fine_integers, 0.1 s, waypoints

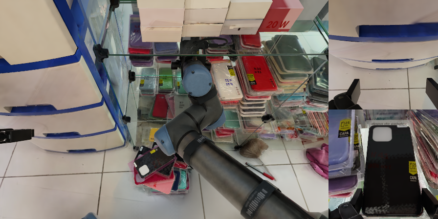R 704 -126 355, 80 -6 -59, -8 -100 0, 80. L 368 393 426, 47 0 -88, 3 -100 2, 88. Camera 162 -19 916, 50 -1 -87, -1 -100 0
70377,-12583,35483,27684,-1028,13992,8005,36794,39344,42602,30407,516,7526,8759

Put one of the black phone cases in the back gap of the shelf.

71774,-12798,34483,27714,-934,14020,8759,36796,39345,42605,30407,515,7527,8760
